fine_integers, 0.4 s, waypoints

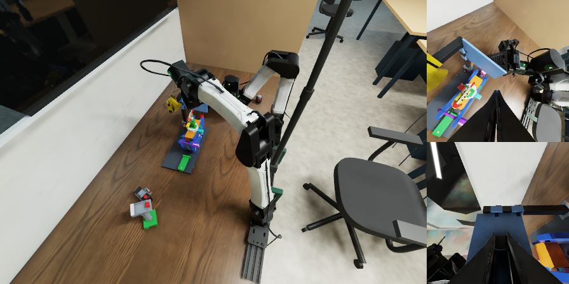R 416 -147 199, 86 51 -2, -1 -2 -100, 18. L 358 -66 288, 11 -71 -70, -78 -50 38, 0. Camera 117 508 782, 19 -59 -79, -95 -31 0
41604,-14730,19935,-14367,8041,-8052,1798,35796,-6638,28799,21991,-10044,5671,0

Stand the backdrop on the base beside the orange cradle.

41569,-14742,19495,-14422,8124,-7986,412,35776,-6646,28806,21975,-10061,5663,0
